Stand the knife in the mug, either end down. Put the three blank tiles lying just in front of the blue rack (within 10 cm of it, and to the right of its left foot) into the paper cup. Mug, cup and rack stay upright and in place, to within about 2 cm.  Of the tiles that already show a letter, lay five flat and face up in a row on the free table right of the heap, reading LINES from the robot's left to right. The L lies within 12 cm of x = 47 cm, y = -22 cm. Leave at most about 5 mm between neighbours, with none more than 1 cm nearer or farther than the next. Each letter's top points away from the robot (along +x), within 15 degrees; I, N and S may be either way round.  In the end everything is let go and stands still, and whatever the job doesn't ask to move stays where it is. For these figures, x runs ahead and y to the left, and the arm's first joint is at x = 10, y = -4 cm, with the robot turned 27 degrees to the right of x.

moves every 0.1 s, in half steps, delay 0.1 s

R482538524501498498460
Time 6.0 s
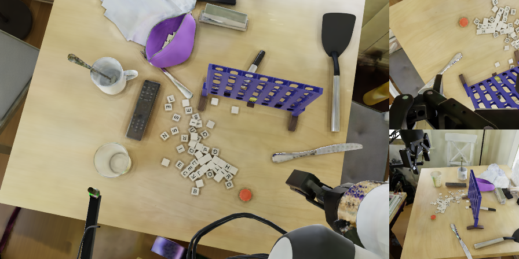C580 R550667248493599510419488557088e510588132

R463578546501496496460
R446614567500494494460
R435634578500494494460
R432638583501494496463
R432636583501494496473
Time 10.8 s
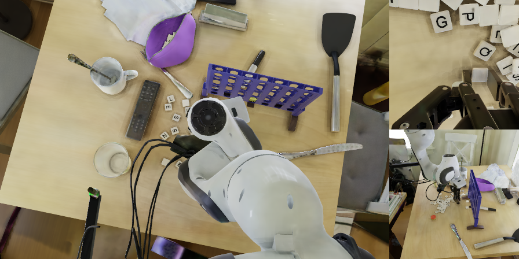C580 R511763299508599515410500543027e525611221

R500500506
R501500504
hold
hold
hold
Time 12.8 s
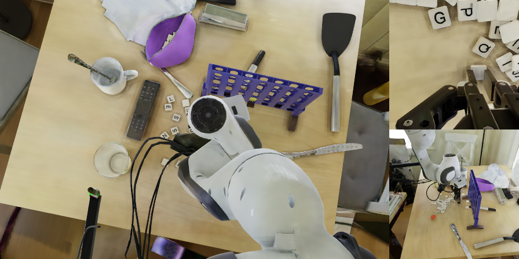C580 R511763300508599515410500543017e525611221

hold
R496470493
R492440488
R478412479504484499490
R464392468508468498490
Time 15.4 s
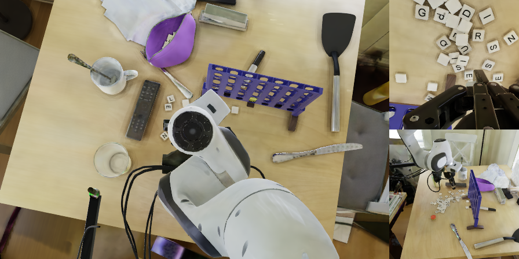C580 R496743295498598522400497502000e526599209

hold
R515520508502514499500
R533540514503526497500
R545558521505538496500
R548568524506544498500
R547572526506546498500
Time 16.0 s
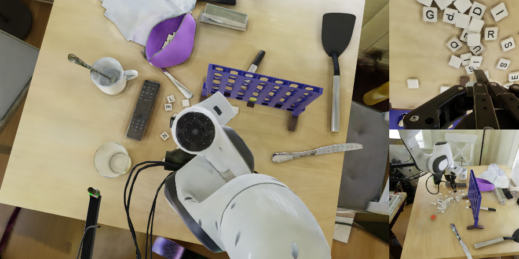C580 R502749297503597523401499517000e523602212

R547574528506546498500
R531554522506534498500
R514534515504520499500
R500516508504510499500
R497504505
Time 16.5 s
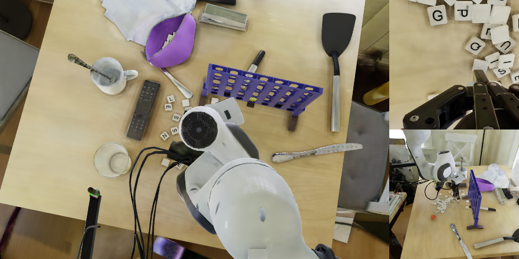C580 R508758300510597523406501535000e518607218

hold
hold
hold
hold
hold
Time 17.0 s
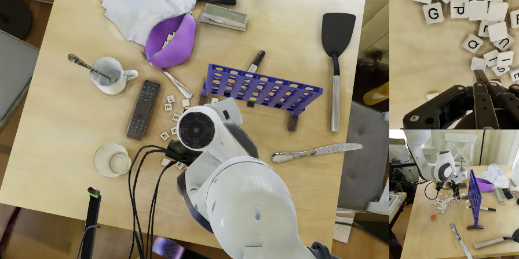C580 R508758300510596525407500536000e517608219

hold
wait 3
R505510496499498502500
R510518497
R510522497
R510520497
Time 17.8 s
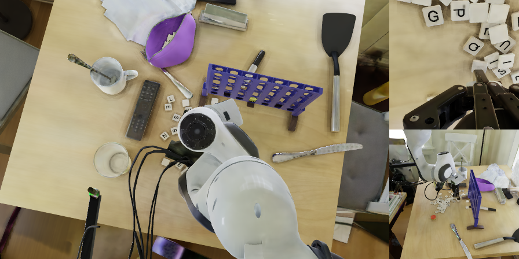C580 R509760300509597524407500537000e517609219

R509516502
R507512504
R512508505
R518508505
R516506506
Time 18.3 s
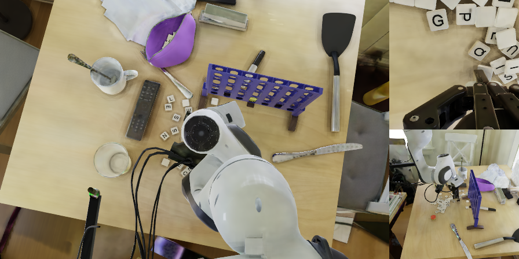C580 R510762299509597524407499537000e518610220

R520506505
R520506505
R522504504
R518502505
R512502505
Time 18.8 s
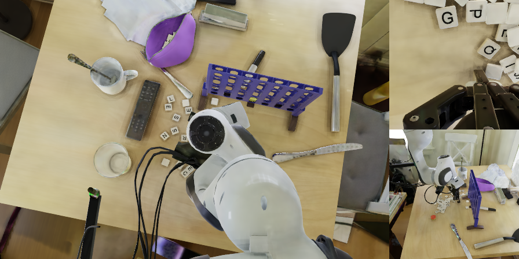C580 R513762299509597524407499538000e519610221

R508500506
R504500505
R504500505
R504500505
R504500505
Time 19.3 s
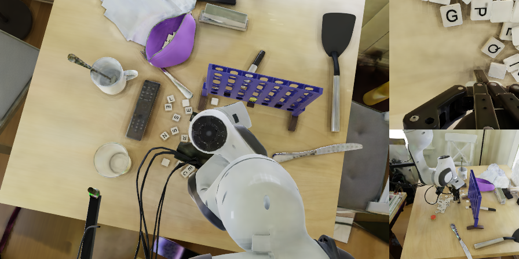C580 R513762299509597524407500537000e519610221

R501500504
hold
R496502501
R496502501
R496502501
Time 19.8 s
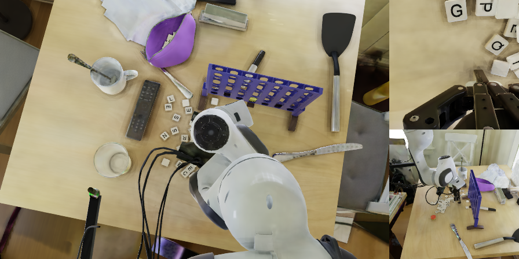C580 R514762300509597524406500535000e520610221

hold
hold
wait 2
R499486498
R499474498
R491468496499504511528
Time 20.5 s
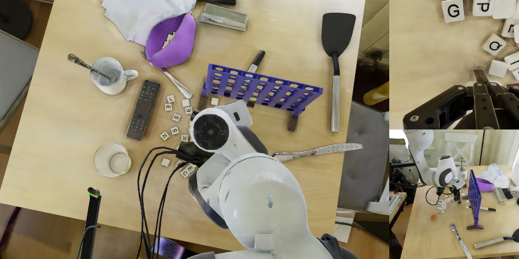C580 R513762300508597524407499536000e521610221

R485464492502508520528
R484466486500510523525
R488472478502510522515
R484478473502508522506
R482480474502508520500
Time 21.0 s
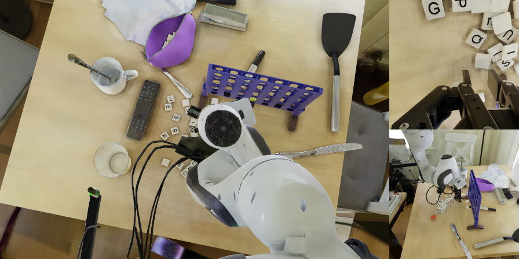C580 R510759302496597526410486540028e529610220

R487484475501504512500
R494486479500502506500
R497490480
R495490481
R497490482
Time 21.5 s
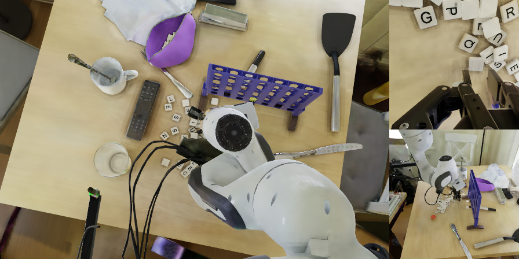C580 R508758301491596526411480542028e533609220

R499490482
R501490483
R503490487
R502490493
R501494498
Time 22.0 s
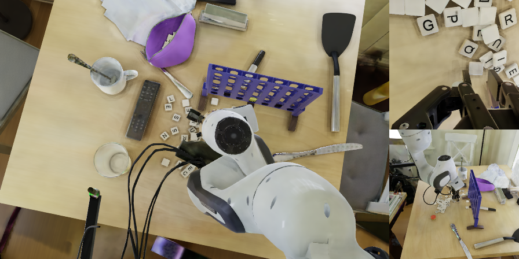C580 R508757299491596526411481542028e533608219

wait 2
R501504502
R501504502
R501504502
R501504502
R501504502
R501504502
R501504502
R502512506
R500518508
R501524510
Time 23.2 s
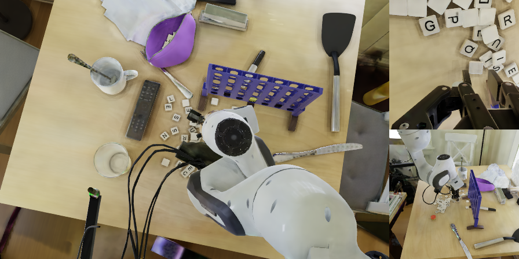C580 R508757298491596526411481542028e533608218

R498526515
R497524518
R493524521
R493524521
R493520521
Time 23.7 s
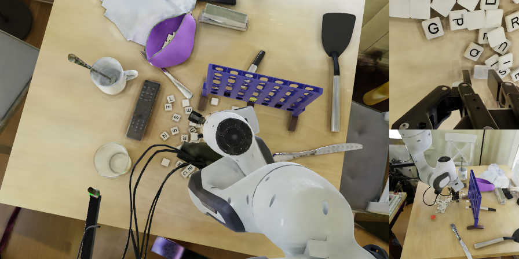C580 R509760298491596525411481543028e533610220

R493516519
R494512516
R496508516
R496508514
R496506514
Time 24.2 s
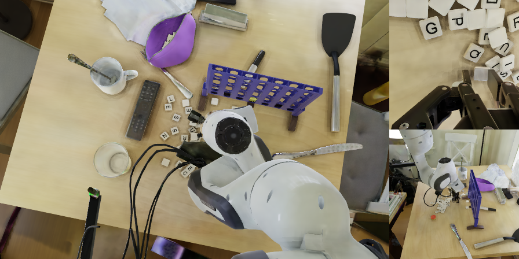C580 R509761299491596525411481542028e532611221

R495506512
R496506507
R497504505
hold
hold
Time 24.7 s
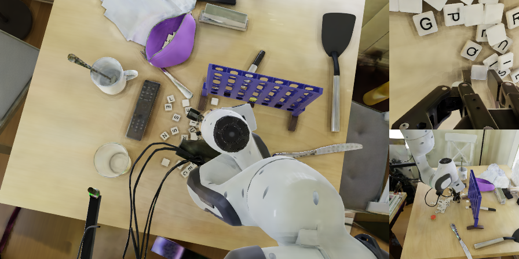C580 R508762301491596526411481542028e531612222

hold
hold
R501498498500502500472
R501498498500502500472
R499498498500502500475
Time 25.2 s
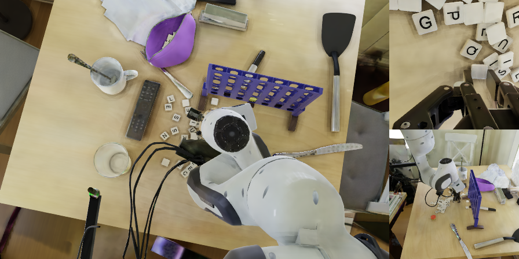C580 R508762301492596526411481542017e531612222

R499498496500502500483
R499498496500502500483
R499498496500500500483
hold
hold
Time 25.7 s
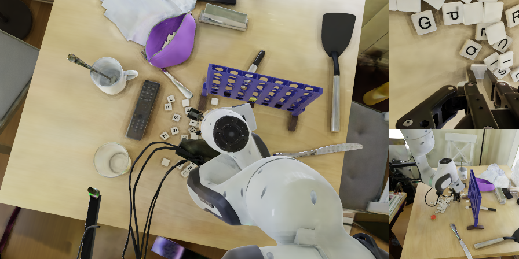C580 R508762301491596526411481542017e531611221

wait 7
R503470489
R507442479
R494414471502484499490
R482396464503470497490
R464398454506448492490
R451406451509430487490
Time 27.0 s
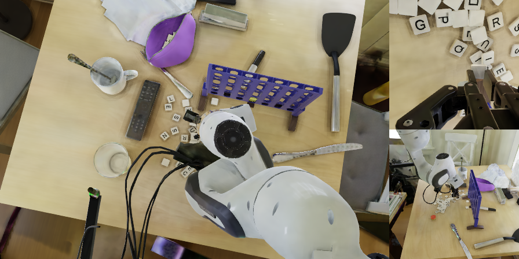C580 R503751298487595528408478532017e534605215

R440416448511420487490
R437422451513414488490
R436424458516412489490
R439426461516412491490
R440430465519412493490
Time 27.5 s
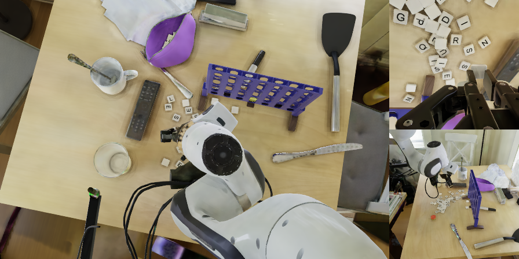C580 R488737288476593527404480481017e541598204

R438434470519412495490
R432440473518412499490
R428444479518412503490
R423450484517412510490
R420454489518412514490
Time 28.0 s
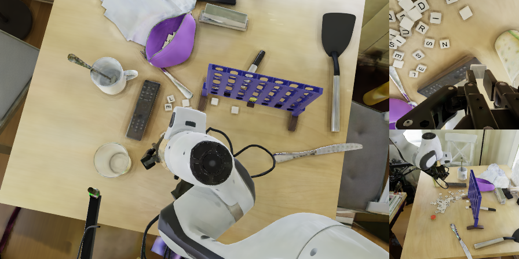C580 R474729278466592519428487432017e552599200

R417462494517414518490
R415466499516414520490
R414476503515414523490
R415482507513414523490
R411490508511414526490
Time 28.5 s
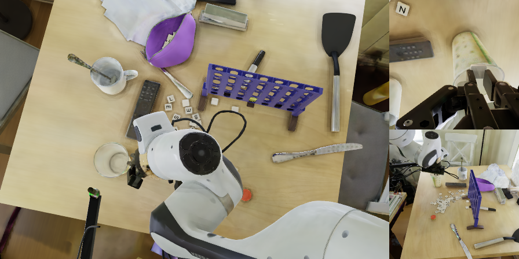C580 R459728269453588501474488404017e564612206

R407494509509414526490
R431490521508440521490
R458486537506464515490
R486484546507484510490
R503486549508494506490
